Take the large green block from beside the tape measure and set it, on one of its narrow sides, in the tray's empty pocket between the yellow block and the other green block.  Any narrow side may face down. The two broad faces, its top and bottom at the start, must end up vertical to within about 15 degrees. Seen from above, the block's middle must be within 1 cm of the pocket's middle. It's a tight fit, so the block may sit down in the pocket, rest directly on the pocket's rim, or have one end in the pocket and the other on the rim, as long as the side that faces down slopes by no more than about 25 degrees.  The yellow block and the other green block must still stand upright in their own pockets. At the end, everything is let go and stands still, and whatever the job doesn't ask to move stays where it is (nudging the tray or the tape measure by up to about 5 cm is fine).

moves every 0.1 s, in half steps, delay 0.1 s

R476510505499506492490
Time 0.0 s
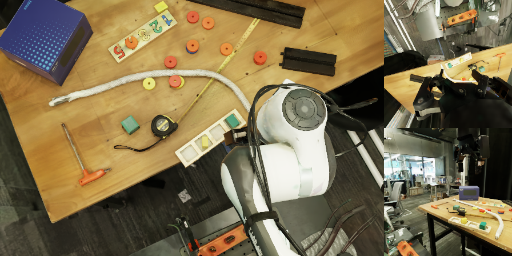C578 R533760301491599506402493480082e557676178

R452518509496514484490
R426528515497520480492
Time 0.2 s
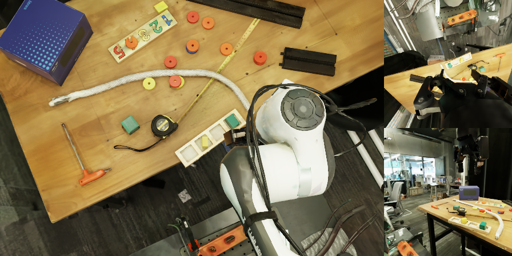C578 R532760301493600506402494481075e557676179

R412534522498524477500
R408536528500524477500
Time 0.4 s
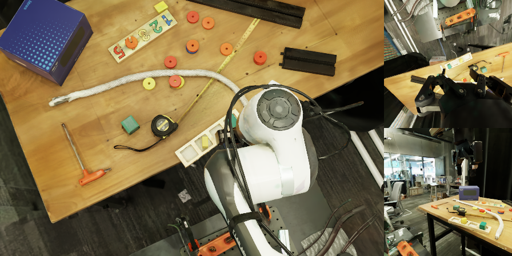C578 R527762301498600506401499485072e555674181

R429528526500520483500
R429528526501522485500
